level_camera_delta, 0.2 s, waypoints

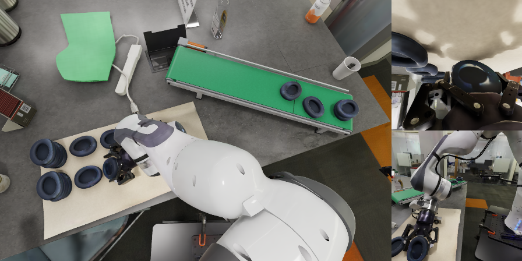R -254 778 100, -77 57 -27, 33 0 -94, 88. Camera 818, 9 94 32, 100 -9 0

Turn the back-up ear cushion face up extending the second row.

R528468510502500494501
